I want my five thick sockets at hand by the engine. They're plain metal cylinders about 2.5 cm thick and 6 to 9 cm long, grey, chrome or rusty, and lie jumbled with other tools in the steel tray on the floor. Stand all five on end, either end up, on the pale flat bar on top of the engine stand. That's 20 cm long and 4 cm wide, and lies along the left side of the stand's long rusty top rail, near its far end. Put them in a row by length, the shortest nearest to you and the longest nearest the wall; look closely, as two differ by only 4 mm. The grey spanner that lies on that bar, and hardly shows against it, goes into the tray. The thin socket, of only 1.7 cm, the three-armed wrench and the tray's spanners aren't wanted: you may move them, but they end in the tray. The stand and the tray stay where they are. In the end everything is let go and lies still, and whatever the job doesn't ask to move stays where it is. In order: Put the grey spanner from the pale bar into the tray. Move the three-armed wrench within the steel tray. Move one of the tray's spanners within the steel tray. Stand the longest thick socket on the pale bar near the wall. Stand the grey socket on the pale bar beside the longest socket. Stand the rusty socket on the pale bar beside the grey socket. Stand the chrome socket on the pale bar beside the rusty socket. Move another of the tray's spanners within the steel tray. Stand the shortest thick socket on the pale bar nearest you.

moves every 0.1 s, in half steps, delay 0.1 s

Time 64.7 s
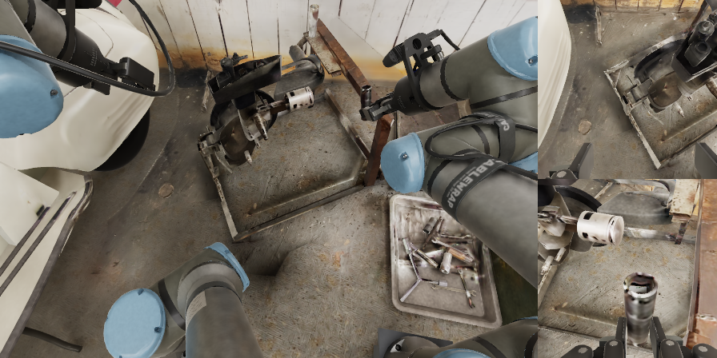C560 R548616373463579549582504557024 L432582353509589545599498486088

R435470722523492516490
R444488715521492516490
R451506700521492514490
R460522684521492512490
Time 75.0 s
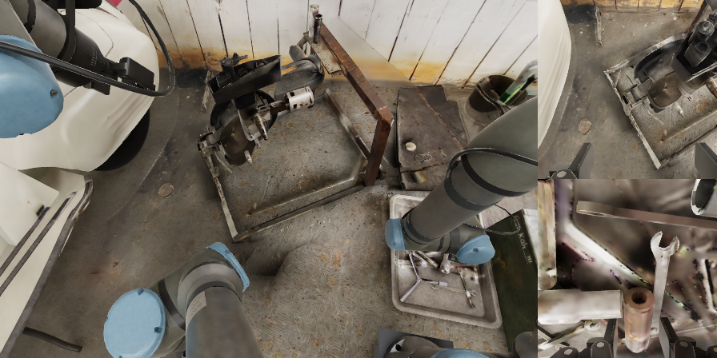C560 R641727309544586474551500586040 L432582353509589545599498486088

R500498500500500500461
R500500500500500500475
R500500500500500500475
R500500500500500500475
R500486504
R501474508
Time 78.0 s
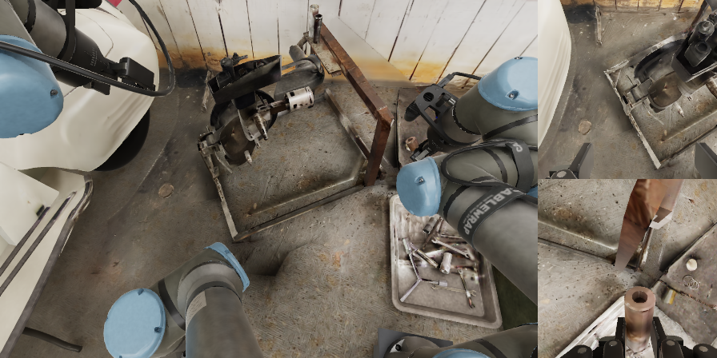C560 R583637353502594535576476560025 L432582353509589545599498486088

R434408549523508514490
R437412547523508514490
R451432538517506511490
R462448529513504509490
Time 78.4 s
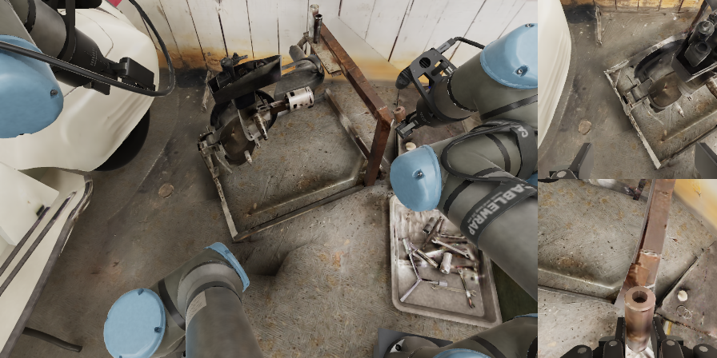C560 R571621362496588548581475553025 L432582353509589545599498486088

R483474515506502504490
R493486509
hold
hold
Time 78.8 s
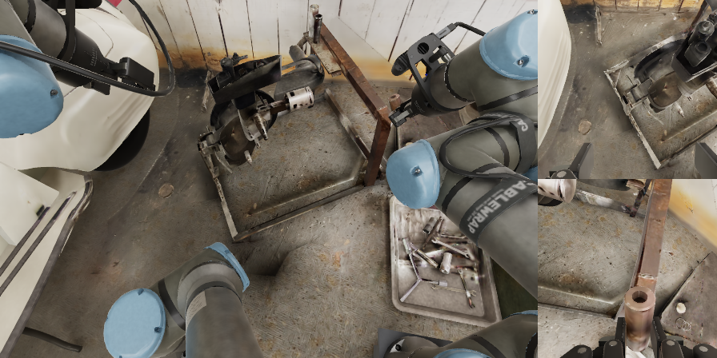C560 R567617364495586552582474551025 L432582353509589545599498486088

hold
R493496513500500504490
R475488546505500510490
R451480594509500517490
R429476642516502525490
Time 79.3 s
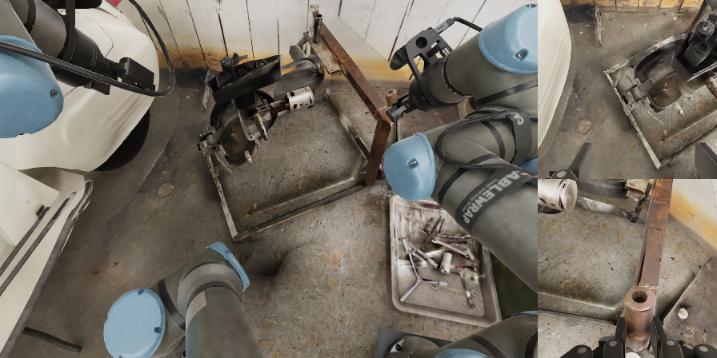C560 R564615369491584553583477551025 L432582353509589545599498486088

R415480677518500531490
R409488698523498534490
R410500708523496534490
R413516703525496534490
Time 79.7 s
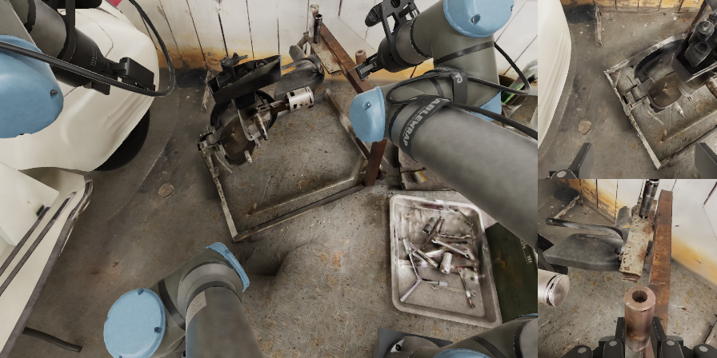C560 R549611401476574563586487549025 L432582353509589545599498486088

R424532686523494532490
R438544661522494530490
R454546630518494527490
R469544595515494519490
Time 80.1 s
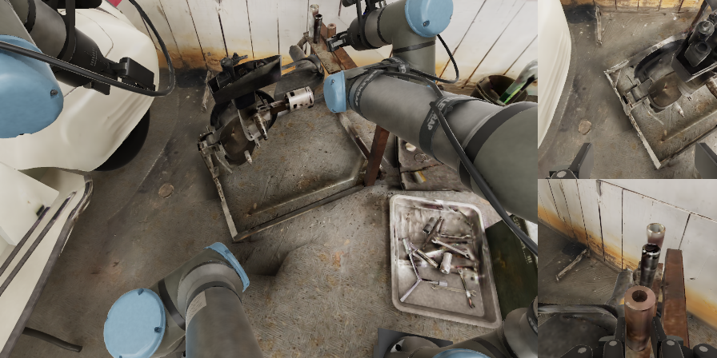C560 R535616434460557572586497551025 L432582353509589545599498486088

R482532556509496511490
R494518525504498504490
R501506508
R502502502
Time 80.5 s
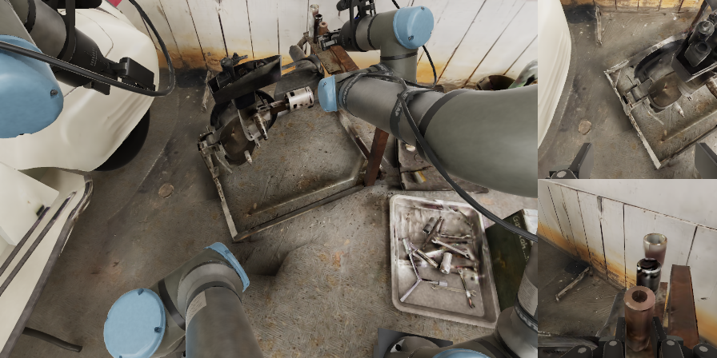C560 R532621444455550574585500553025 L432582353509589545599498486088

R502504502
R502504500
R502504500
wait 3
R500504500
R500506500
R500506500
R500504500
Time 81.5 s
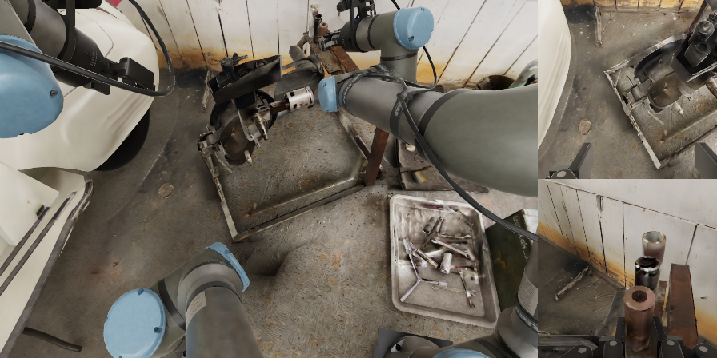C560 R532622444455550574585500553025 L432582353509589545599498486088

R500504500
R500504500
R500504500
R500504500
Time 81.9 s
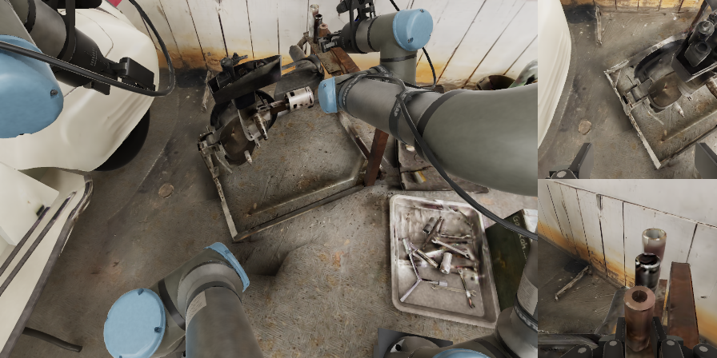C560 R532623444455550574585500553025 L432582353509589545599498486088

hold
R500502500
R500502500
hold
R500504500
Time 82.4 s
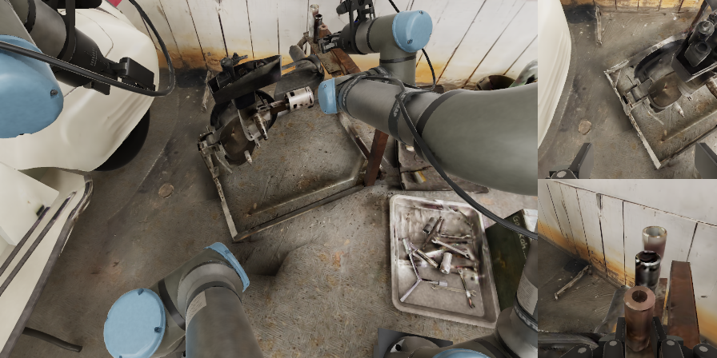C560 R532623444455550574585500553025 L432582353509589545599498486088

hold
hold
R500502500
R500504500
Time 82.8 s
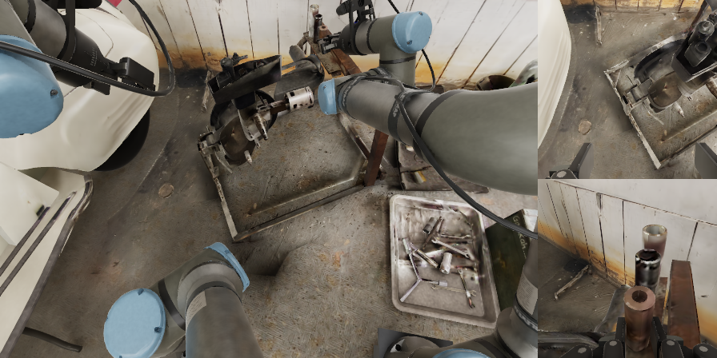C560 R532624444455550574585500553025 L432582353509589545599498486088

R500504500
R500500500
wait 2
R500498500
hold
R500498500500500500517
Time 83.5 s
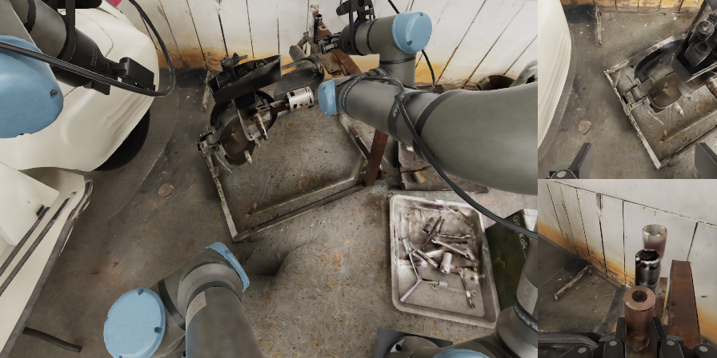C560 R532624444455550574585500553025 L432582353509589545599498486088

R500498500500500500517
R500498500500500500517
R500498500500500500510
hold
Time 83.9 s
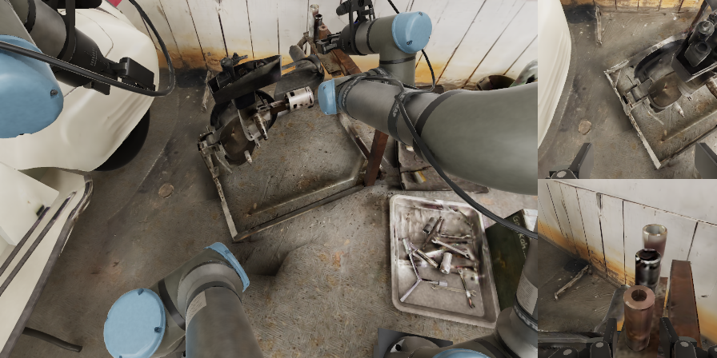C560 R532624444455550574585500553041 L432582353509589545599498486088

hold
R510494493498502500500
R534486471494506498500
R567476439484512495500
R601468402475520492500
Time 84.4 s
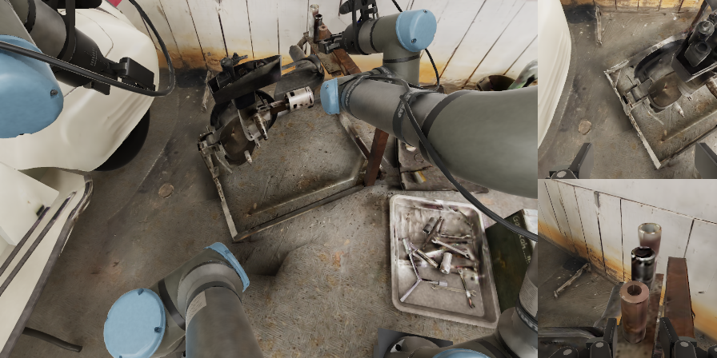C560 R536622441456553573586501551041 L432582353509589545599498486088

R626468368469524490500
R644476334467528488500
R650490306465528487500
R646504286463530487500
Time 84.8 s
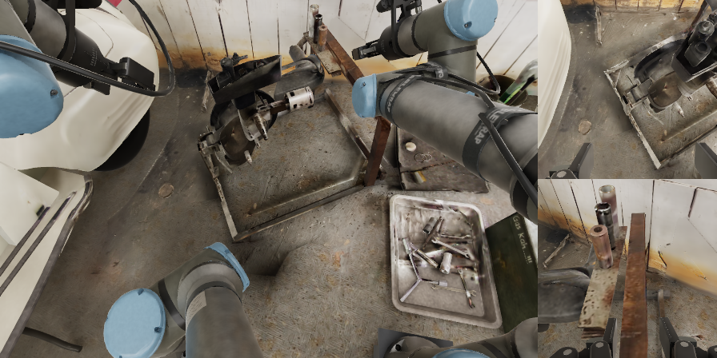C560 R559618416471569567593503537041 L432582353509589545599498486088

R636518281465528487500
R620528288467526488500
R598534310471522490500
R573532350477518492500
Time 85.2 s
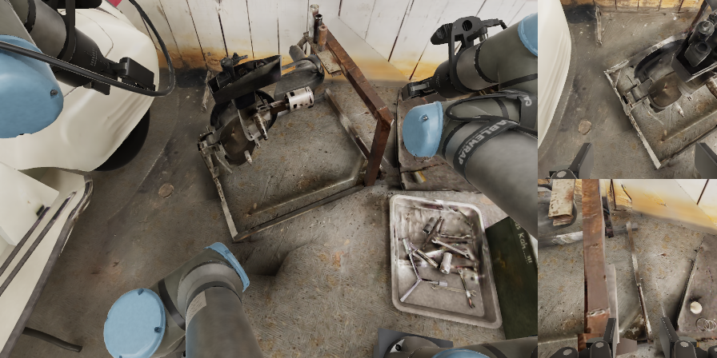C560 R582621377488584553598502520041 L432582353509589545599498486088

R545522404488510495500
R521512458494504496500
R505504490
hold
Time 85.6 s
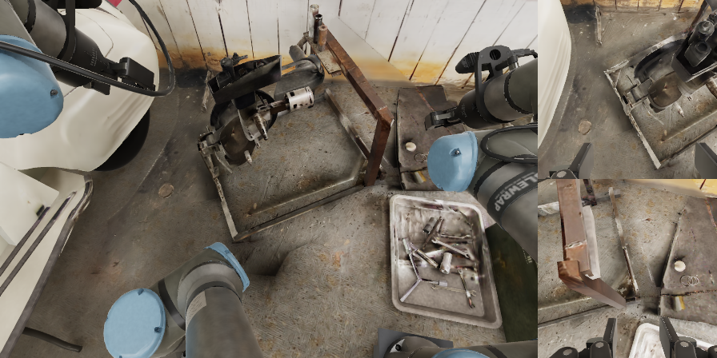C560 R590624360494588547599500514041 L432582353509589545599498486088

hold
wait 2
R506516500496502500500
R528558498486508501500
R559618487470518502500
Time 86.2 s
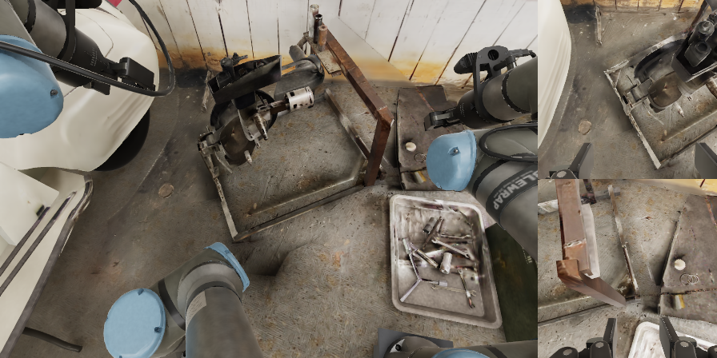C560 R591626360494589545599500513041 L432582353509589545599498486088

R588676471454528504500
R608716444442534504500
R617742411434538507500
R615752375429542512500
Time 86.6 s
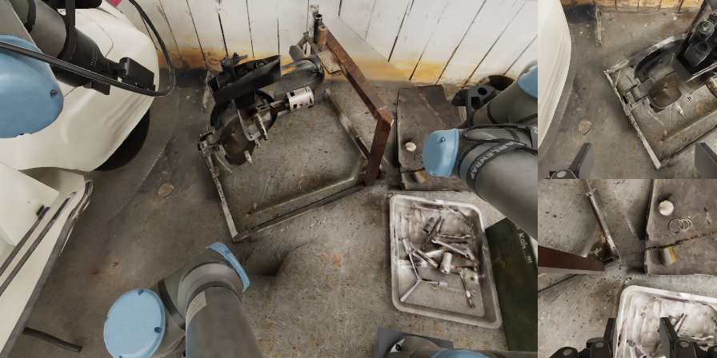C560 R607658354498598518600503495041 L432582353509589545599498486088

R602746346427544514500
R581724327431544515500
R558692321437540515500
R535654333447534516500
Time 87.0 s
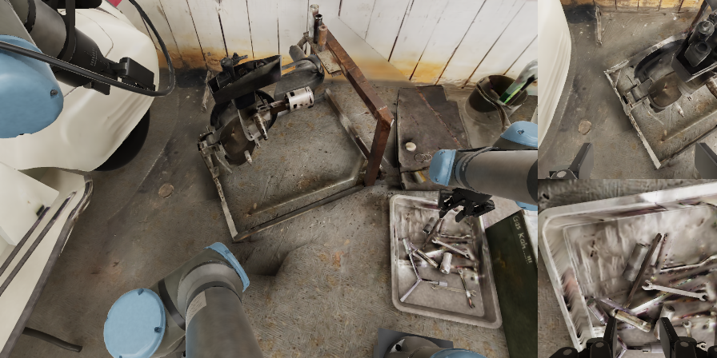C560 R624701326488596475594503467041 L432582353509589545599498486088

R518612364459526513500
R505568411475516510500
R501530460488508503500
R499508490
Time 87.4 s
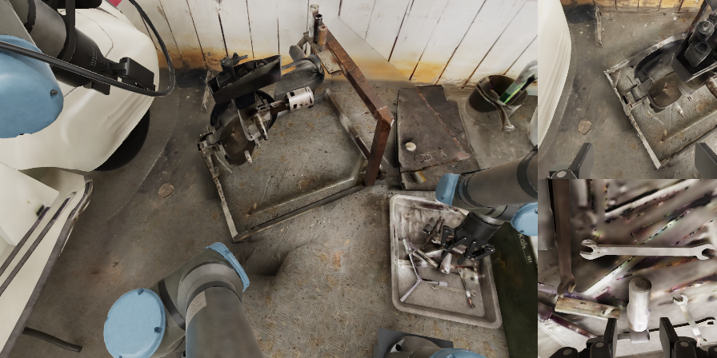C560 R628721304476587456588500453041 L432582353509589545599498486088

R500500500
hold
hold
R500512500
R500536498
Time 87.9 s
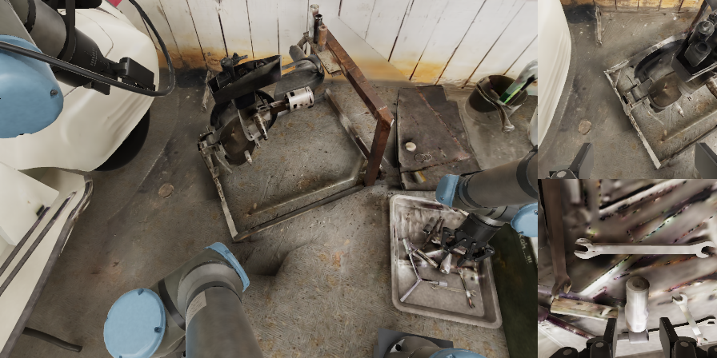C560 R628721303476586456588500452041 L432582353509589545599498486088

R500546498
R500532500
R500510502
hold
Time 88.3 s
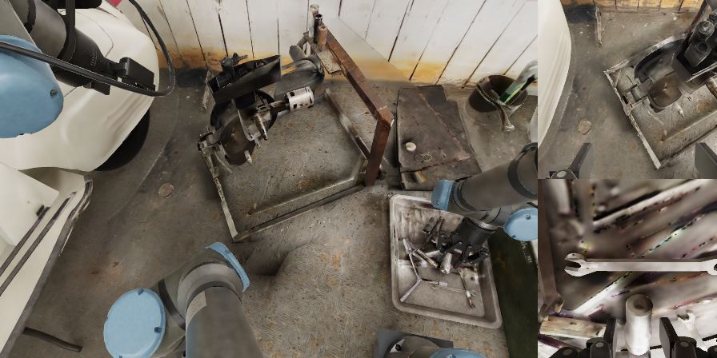C560 R628727303476586456588500452041 L432582353509589545599498486088

hold
hold
R500500500500500500460
R500500500500500500460
R500500500500500500460
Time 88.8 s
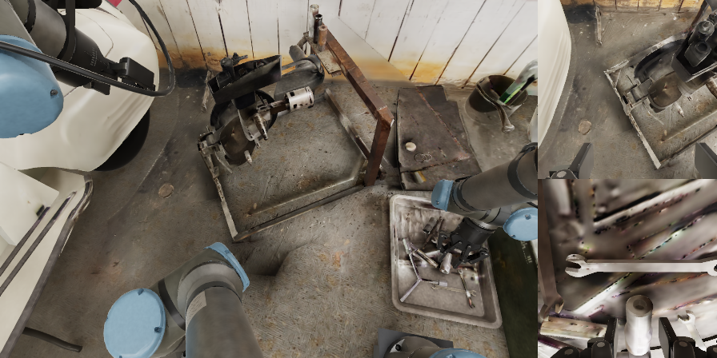C560 R628727303476586456588500452033 L432582353509589545599498486088

R500500500500500500473
R500500500500500500473
R500500500500500500473
R500480500
R500462500
